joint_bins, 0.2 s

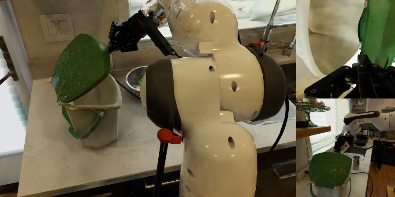R joints -1 10 -7 -91 55 88 -27, 603 137 331, -5 81 -59, -20 57 80, 0. Camera -165 145 770, 75 -14 -64, -17 -98 1

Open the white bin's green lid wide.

134 115 134 123 126 137 141 0
